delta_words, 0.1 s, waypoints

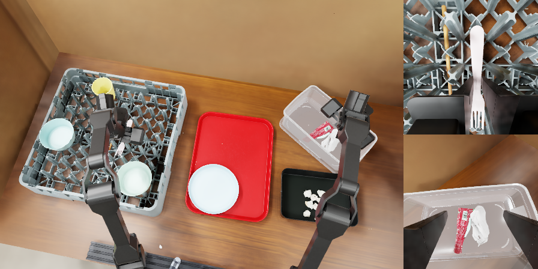R 511 1001 468, 42 80 42, 63 8 -77, 86. L -296 1089 451, 3 98 20, 98 1 -19, 9. Camera 1158, 0 92 39, 100 0 0

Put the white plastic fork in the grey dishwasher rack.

R up 1 near 1 tipaway 0 open 1 L down 10 away 2 ccw 1 close 9
